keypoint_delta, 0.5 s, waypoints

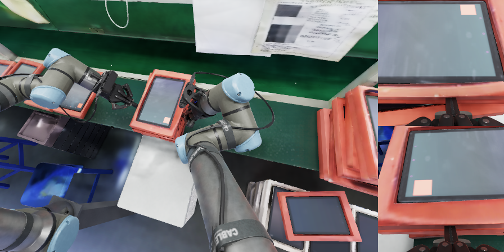R -92 597 293, -59 79 18, 30 0 95, 0. L -315 603 360, 58 79 -17, -29 0 -96, 0. Camera 739, -11 92 38, 99 12 0

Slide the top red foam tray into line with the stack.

R502502498499499499499499499 L499502499500498496503498504
